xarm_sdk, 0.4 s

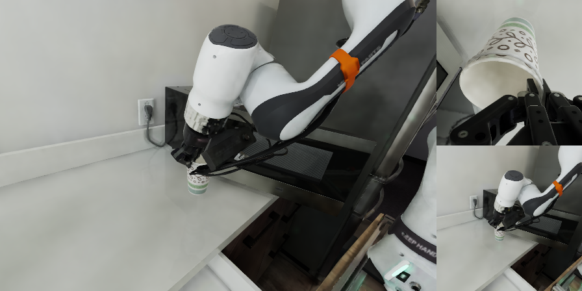R 458 368 176, 45 -10 -89, -17 96 -20, 9. Camera 61 602 449, 70 -58 -42, -59 -80 12
arm.set_servo_cartesian([458.0, 367.8, 176.0, -167.4, 24.6, -164.5])
arm.set_gripper_position(85)

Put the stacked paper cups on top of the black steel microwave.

arm.set_servo_cartesian([457.9, 367.7, 175.7, -167.4, 24.6, -164.5])
arm.set_gripper_position(89)
